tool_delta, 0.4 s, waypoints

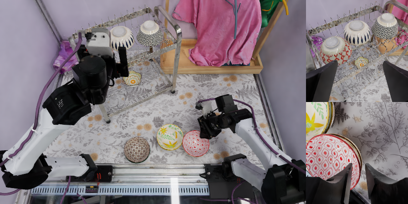R 214 882 342, -49 85 20, 71 26 65, 25. L -142 491 452, 6 11 99, 100 2 -6, 81. Camera 965, -1 87 50, 100 1 0

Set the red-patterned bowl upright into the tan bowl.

R530516409500498499511 L500500500500500500501
